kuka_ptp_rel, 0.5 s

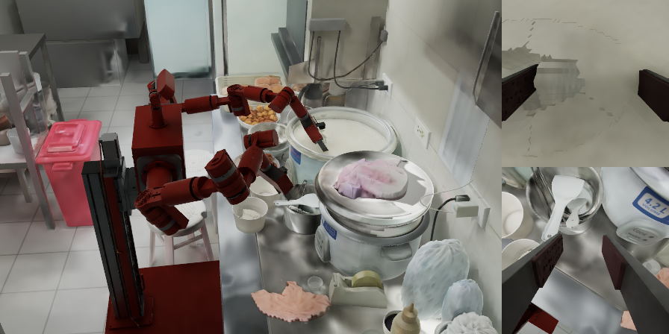R joints 33 61 -10 -100 99 70 45, 420 -214 244, 44 23 -87, 46 -89 0, 42. L joints -14 104 -2 -36 -74 78 -51, 655 120 212, 54 -1 -84, 0 -100 2, 89. Camera 116 -1551 1293, 11 82 -56, 99 -14 0

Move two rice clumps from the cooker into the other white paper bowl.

R: GRIP(41.4)
L: PTP_REL {A1 0.09, A2 -0.01, A3 0.34, A4 -0.15, A5 -0.29, A6 0.06, A7 -0.12}
L: GRIP(83.1)
